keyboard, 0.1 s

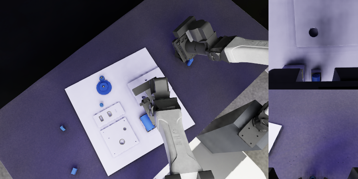R 194 856 430, -47 74 48, 71 0 70, 41. L 89 850 147, -9 97 21, 87 -2 49, 11. Camera 880, 0 95 30, 100 0 0

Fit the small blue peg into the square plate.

R> x1 L> x11
